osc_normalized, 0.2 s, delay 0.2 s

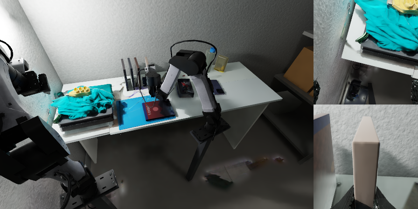R 468 -181 117, 95 -30 -5, -30 -95 5, 14. L 275 357 314, 48 1 -88, 1 -100 -1, 94. Camera -275 158 669, 62 -33 -72, -47 -88 0

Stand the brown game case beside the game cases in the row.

[0.011, 0.009, -0.034, -0.003, 0.000, 0.001, 1.00, 0.000, 0.000, 0.000, 0.000, 0.000, 0.000, -1.00]
